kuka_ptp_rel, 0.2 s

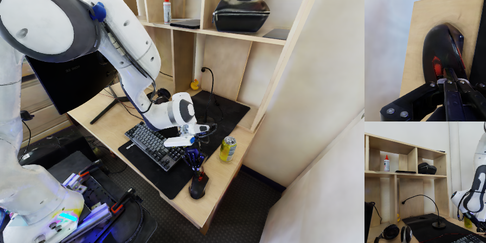R joints -25 31 2 -122 -55 127 21, 409 -320 39, -39 -53 -75, -9 84 -54, 0. Camera 94 -467 628, 61 44 -65, 58 -81 -1

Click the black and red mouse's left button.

PTP_REL {A1 -0.11, A2 -2.37, A3 0.32, A4 -1.44, A5 0.63, A6 -0.69, A7 -0.84}
GRIP(0.1)
